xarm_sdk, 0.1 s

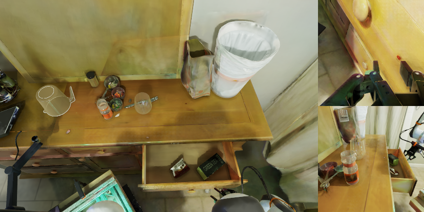R 448 -87 -194, -9 80 -59, 86 36 36, 37. Camera 167 -7 820, 30 43 -85, 81 -58 -1
arm.set_servo_cartesian([447.8, -86.9, -193.7, 148.3, -46.3, 136.8])
arm.set_gripper_position(365)

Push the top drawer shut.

arm.set_servo_cartesian([492.0, -33.2, -190.6, 150.6, -47.8, 134.2])
arm.set_gripper_position(374)
